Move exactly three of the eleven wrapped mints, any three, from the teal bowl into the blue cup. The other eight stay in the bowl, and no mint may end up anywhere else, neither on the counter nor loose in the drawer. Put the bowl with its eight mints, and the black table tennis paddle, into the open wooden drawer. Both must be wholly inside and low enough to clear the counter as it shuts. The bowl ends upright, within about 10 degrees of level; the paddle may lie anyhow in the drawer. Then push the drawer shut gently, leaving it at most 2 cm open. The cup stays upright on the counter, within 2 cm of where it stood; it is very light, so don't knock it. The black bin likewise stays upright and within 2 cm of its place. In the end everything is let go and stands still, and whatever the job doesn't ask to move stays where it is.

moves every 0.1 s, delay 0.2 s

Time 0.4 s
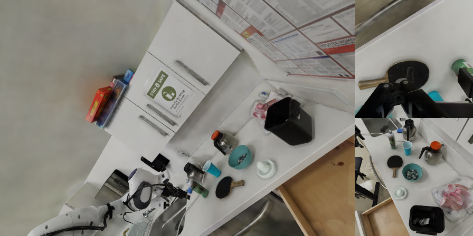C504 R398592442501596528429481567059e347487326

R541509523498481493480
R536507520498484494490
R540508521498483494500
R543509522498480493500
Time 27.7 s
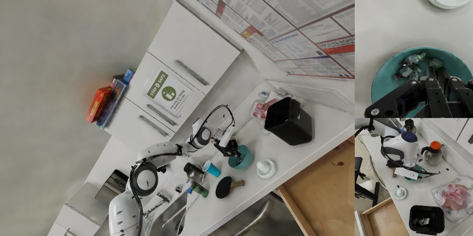C504 R490629464497600497411496455011e410519390

hold
R494496507504501499490
R487490513507503498490
R475480523513506496490
R464471529519509495490
R457468528520510495490
R455467522519510496490
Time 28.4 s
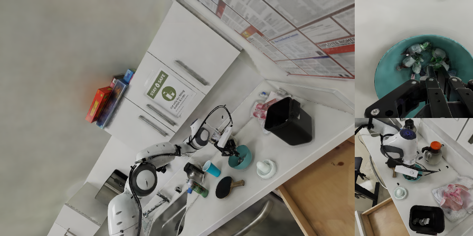C504 R488627470500600504409501458011e408517390

R457470516518510497490
R459474514516510498490
R460478514514510498490
R460480515513510498490
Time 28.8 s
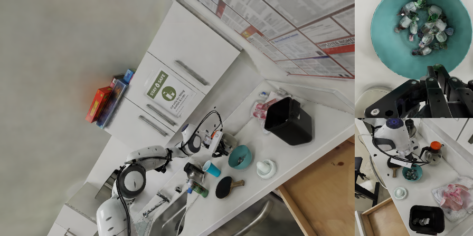C504 R477618482505598521406512467011e401509386

R459484518512511499490
R458486519510511500490
R460488519509511501490
R461491520508511501490
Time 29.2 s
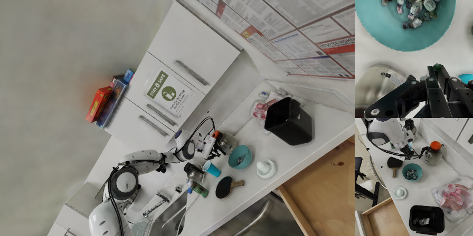C504 R466613490508595532404516477011e396504385

R462493520507511502490
R463494520506511502490
R464495520505511502490
R465495521504511502490
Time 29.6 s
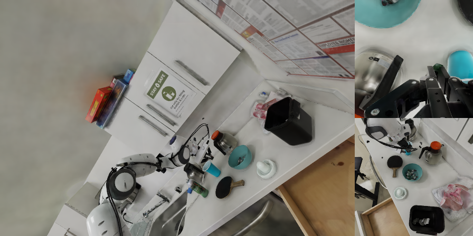C504 R454611500509593536402515487011e391503387

R467496521504511501490
R469501523503511501490
R471505524501510501490
R480506520501508500490
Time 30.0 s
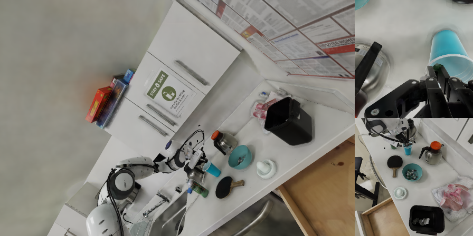C504 R441610508508592538401510497011e387503390

R491518514497506500490
R501526507494504500490
R507528502493503501490
R509527500492502501490
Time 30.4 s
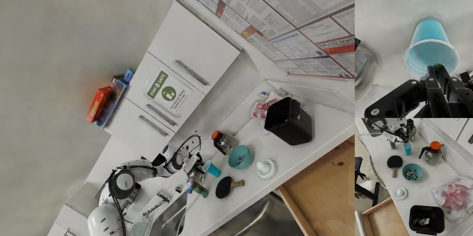C504 R432613514509593536400508504011e383505394

R508523500492501501490
R507519500493501500490
R505515501494501500490
R505513501495501500490
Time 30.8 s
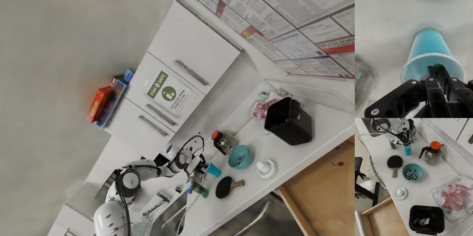C504 R432621514507595529400506505011e384509398

R505508501496501499490
R505508500496500499490
R505508499495500499490
R504510499494500500490
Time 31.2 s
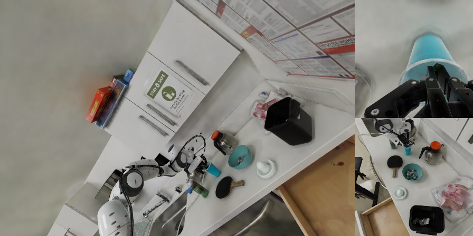C504 R433624514506597524400505505011e385512401

R505509499494501500490
R505507500496501500490
R505504501
R505502500
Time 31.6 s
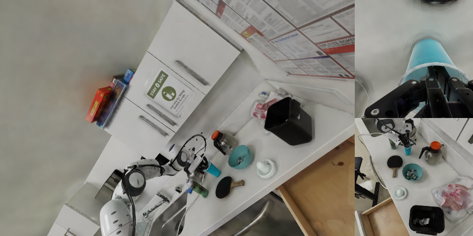C504 R432627514504598519400504504011e386514402

R505501499
R504501499
R503501499
hold
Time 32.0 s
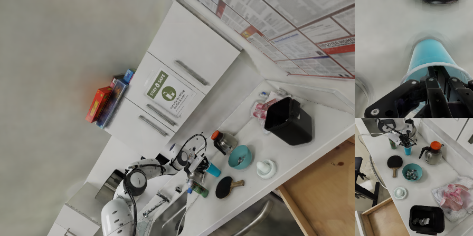C504 R433627514504598518400504505011e386515403

hold
hold
hold
hold
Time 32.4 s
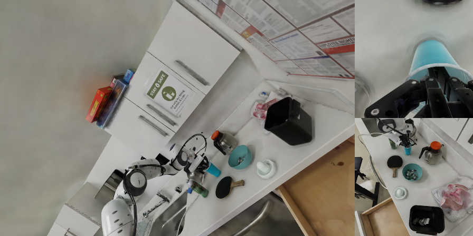C504 R434627514505598518400504505011e385515404

R500499500500500500514
R500499500500500500507
R500492500505500499507
R500486500509500498500
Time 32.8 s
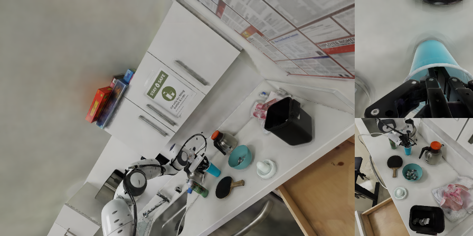C504 R434627514505598518400505505015e385515403

R501467500516500496500
R500451496522500495500
R510456484518502497500
R520468471512504500500
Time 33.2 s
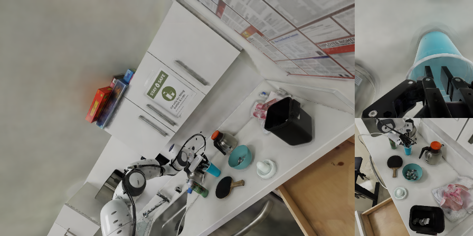C504 R436624517509596526401508506018e385514402

R530481464507506502500
R536492465504507503500
R537499468503507503500
R536502470502507503500
